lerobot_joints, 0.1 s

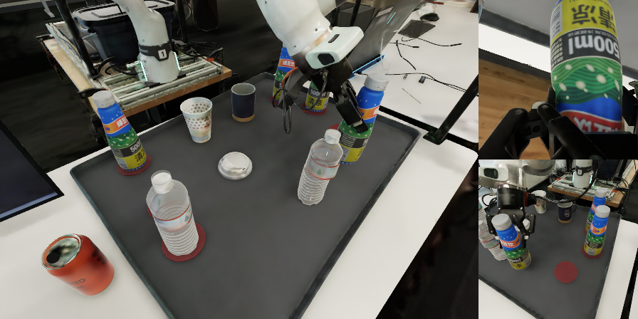R joints -1 37 14 -100 60 172 -85, 779 138 159, 57 35 -74, -57 82 -6, 64. Camera 943 -350 477, -55 44 -71, 64 77 -1
{"j1.pos": -0.5, "j2.pos": 36.8, "j3.pos": 14.2, "j4.pos": -99.7, "j5.pos": 60.0, "j6.pos": 171.6, "j7.pos": -84.8, "grip.pos": 72}

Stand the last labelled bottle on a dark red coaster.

{"j1.pos": 7.1, "j2.pos": 27.2, "j3.pos": 2.6, "j4.pos": -109.4, "j5.pos": 44.1, "j6.pos": 163.7, "j7.pos": -75.8, "grip.pos": 28}
